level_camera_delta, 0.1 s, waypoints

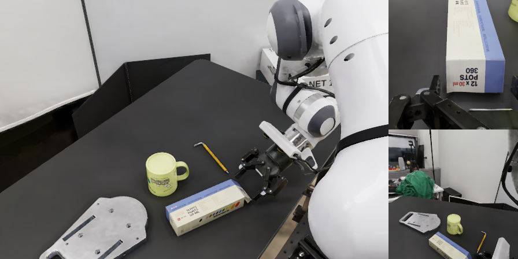R 140 823 666, -74 53 -41, -47 1 88, 88. Camera 851, 0 67 74, 100 0 0

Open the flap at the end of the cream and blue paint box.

R496506497501500500501
